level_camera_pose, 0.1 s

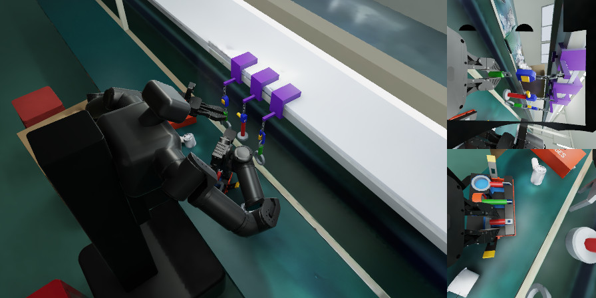R -25 1220 901, -8 97 24, 92 17 -35, 32. L -4 1090 1148, 95 24 -18, -19 0 -98, 18. Camera 1292, 0 76 65, 100 1 0
R494805475492597524592517465032 L499773537595524482481500402018

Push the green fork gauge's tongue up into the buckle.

R492804477502599512595502468032 L499773537595524482481500402000
